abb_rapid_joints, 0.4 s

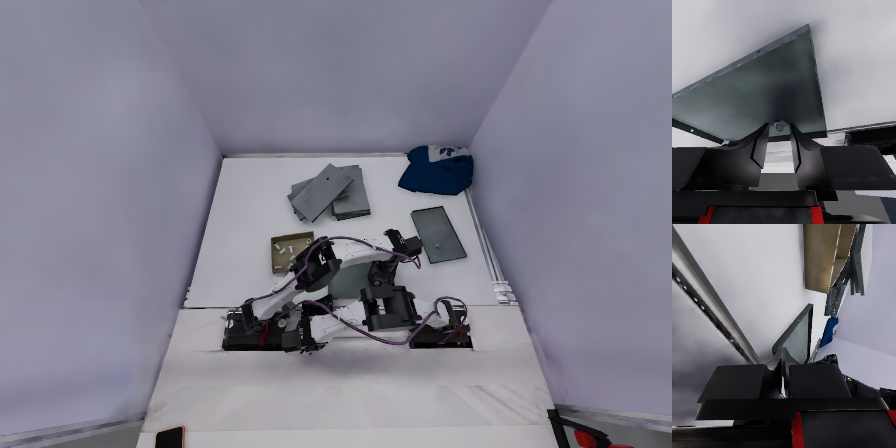R joints 98 133 88 -56 57 19, 84 65 22, 83 2 -55, 55 -11 83, 0. L joints -69 139 118 -71 0 -47, 132 -111 23, -1 4 -100, -38 -92 -4, 35. Camera -167 40 969, 50 -1 -87, -1 -100 0
T_ROB_R: MoveAbsJ [97.6,132.8,88.4,-55.6,56.5,19.1], vmax, fine, tool0;
T_ROB_R: g_MoveTo 0.0;
T_ROB_L: MoveAbsJ [-69.3,139.1,117.6,-71.2,-0.5,-46.8], vmax, fine, tool0;
T_ROB_L: g_MoveTo 34.6;

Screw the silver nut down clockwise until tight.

T_ROB_R: MoveAbsJ [97.5,132.9,88.6,-55.3,55.9,19.0], vmax, fine, tool0;
T_ROB_L: MoveAbsJ [-69.2,139.3,117.5,-70.8,-0.3,-46.8], vmax, fine, tool0;
T_ROB_L: g_MoveTo 0.0;
